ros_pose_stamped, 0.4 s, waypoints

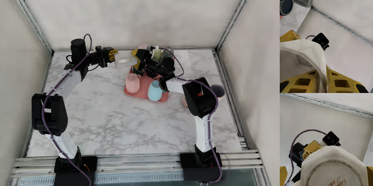R 465 23 261, 36 91 21, 30 10 -95, 92. L 468 98 287, 44 -88 -17, 48 7 87, 7. Camera -152 13 967, 50 -3 -87, -3 -100 1
right_pose: {position: {x: 0.4645, y: 0.0232, z: 0.2610}, orientation: {x: -0.627, y: 0.045, z: -0.238, w: 0.741}}
right_gripper: {position: 0.0923}
left_pose: {position: {x: 0.4684, y: 0.0978, z: 0.2875}, orientation: {x: 0.681, y: 0.349, z: -0.004, w: 0.643}}
left_gripper: {position: 0.0069}

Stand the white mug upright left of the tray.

right_pose: {position: {x: 0.4686, y: -0.0069, z: 0.2410}, orientation: {x: -0.670, y: 0.047, z: -0.217, w: 0.708}}
right_gripper: {position: 0.0930}
left_pose: {position: {x: 0.4497, y: 0.1385, z: 0.3075}, orientation: {x: 0.706, y: 0.293, z: 0.042, w: 0.643}}
left_gripper: {position: 0.0000}
